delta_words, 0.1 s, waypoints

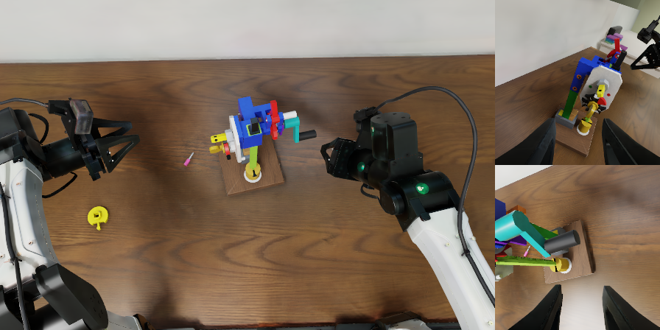R 170 689 308, -36 72 59, 90 44 1, 31. L -212 618 312, 85 19 49, 53 -25 -81, 35. Camera 932, 0 93 38, 100 0 0

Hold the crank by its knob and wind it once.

R right 1 down 13 away 1 tipnear 15 cw 4 tipleft 25 open 1 L right 0 tipaway 0 open 1
